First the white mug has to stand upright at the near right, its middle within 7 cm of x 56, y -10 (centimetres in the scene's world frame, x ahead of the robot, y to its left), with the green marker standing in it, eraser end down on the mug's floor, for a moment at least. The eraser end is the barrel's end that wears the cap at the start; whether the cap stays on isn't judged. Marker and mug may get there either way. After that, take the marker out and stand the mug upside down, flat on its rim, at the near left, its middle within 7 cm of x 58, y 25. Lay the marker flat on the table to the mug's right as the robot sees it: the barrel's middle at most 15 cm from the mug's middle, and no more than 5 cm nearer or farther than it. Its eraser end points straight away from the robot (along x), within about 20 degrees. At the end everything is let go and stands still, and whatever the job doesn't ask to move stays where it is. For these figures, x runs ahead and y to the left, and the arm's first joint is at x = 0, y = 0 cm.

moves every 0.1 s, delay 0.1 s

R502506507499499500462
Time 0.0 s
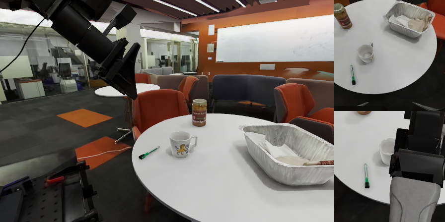C518 R477524354563568537551499414073

R504511514499499501462
R508521523498498501475
R511531531497498503500
R513539534496498504510
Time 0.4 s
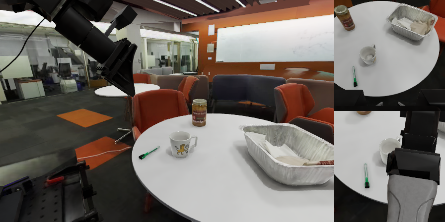C518 R478525358563567539554498416032

R514541533495499504500
R514540533495500503500
R514539533496500503500
R512530526497501502500
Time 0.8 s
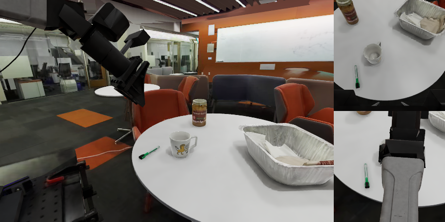C518 R482535369559571539558497418036

R513527526498501501500
R515525530498500500500
R516529536498499500500
R511527527
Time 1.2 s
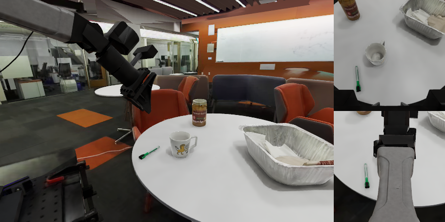C518 R485543378557573538560495420036

R510530525497500502500
R511530527496500502500
R514533534496500502500
R509532528496500502500
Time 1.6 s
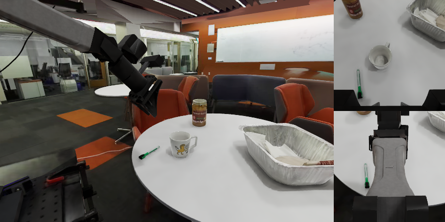C518 R489549387555574538562494421036

R507534526496499502500
R508535526496499502500
R512537532496499502500
R508534527496499502500
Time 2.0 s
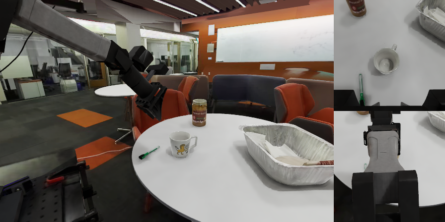C518 R492556396554575538564493423036

R506534524495499503500
R505532520495500503500
R506531520495500503500
R501533514494500504500
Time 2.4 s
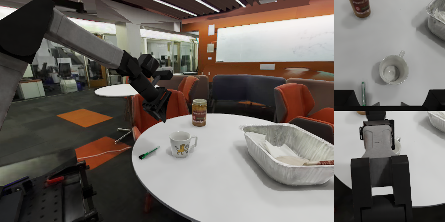C518 R496562405553575539566493425036

R498534510494500504500
R495532504494500504500
R495530502494501504500
R496528502494501504500
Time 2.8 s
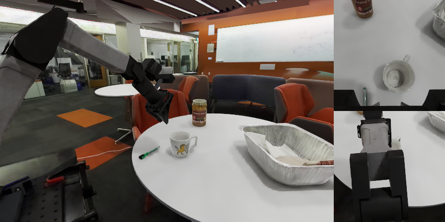C518 R497565410552576539567493426036

R497527504494501504500
R496527503494501504500
R494529501493500505500
R493531499493500505500
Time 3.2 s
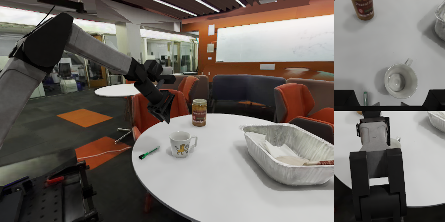C518 R499566413553575540567492426036

R492530497493501506500
R491529494492501506500
R490527494493501505500
R490526493493501505500
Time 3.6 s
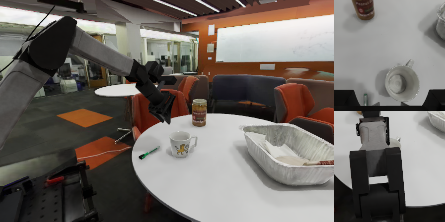C518 R499567414552575540567492426036

R490526493493501505500
R490526493493501505500
R491524493493501505500
R493517494495501504500
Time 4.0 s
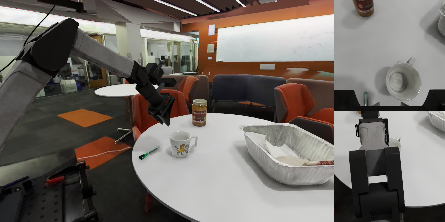C518 R498571414551577538567491426036

R497507496498501502500
R501498499
R502495501
R502495501
